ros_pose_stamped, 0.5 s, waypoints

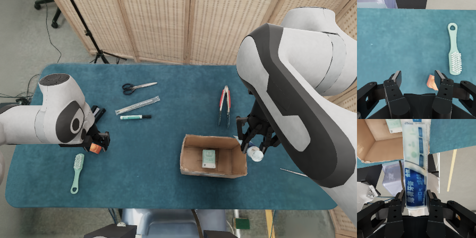R 363 -228 337, -59 7 -80, -16 -99 2, 33. L 381 291 131, -31 -1 -95, -7 100 1, 56. Camera 229 -33 852, 37 2 -93, 6 -100 0
right_pose: {position: {x: 0.3633, y: -0.2280, z: 0.3375}, orientation: {x: -0.947, y: 0.079, z: 0.312, w: 0.014}}
right_gripper: {position: 0.0333}
left_pose: {position: {x: 0.3810, y: 0.2913, z: 0.1314}, orientation: {x: 0.037, y: -0.987, z: -0.002, w: 0.157}}
left_gripper: {position: 0.0556}

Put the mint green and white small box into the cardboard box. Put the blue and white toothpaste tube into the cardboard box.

right_pose: {position: {x: 0.3601, y: -0.2123, z: 0.2074}, orientation: {x: -0.945, y: 0.009, z: 0.326, w: 0.001}}
right_gripper: {position: 0.0003}
left_pose: {position: {x: 0.3826, y: 0.3941, z: 0.1011}, orientation: {x: 0.030, y: -0.977, z: 0.007, w: 0.213}}
